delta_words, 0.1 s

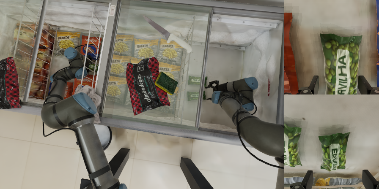R 386 1233 125, -56 82 -12, 9 -9 -99, 79. L -485 1292 348, 4 100 -1, 23 0 97, 64. Camera 1343, -6 99 10, 100 6 0

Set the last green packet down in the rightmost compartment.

R right 0 close 1 L tipaway 0 close 4
